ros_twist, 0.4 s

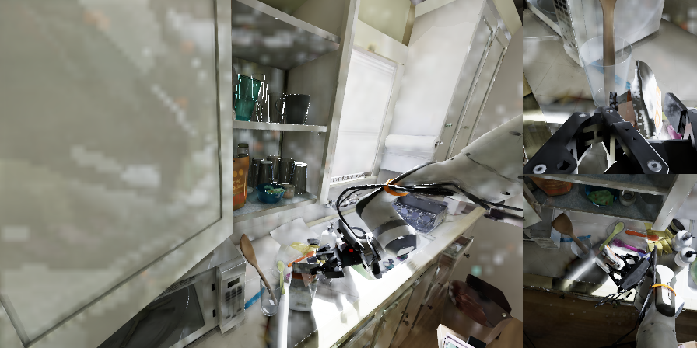R 483 4 172, 68 57 -47, 62 -78 -4, 50. Camera 299 496 648, 65 -71 -27, -73 -69 5

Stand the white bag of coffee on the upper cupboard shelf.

twist: {linear: {x: -0.001, y: -0.002, z: 0.001}, angular: {x: 0.00, y: -0.01, z: -0.01}}
gripper: {position: 0.050}
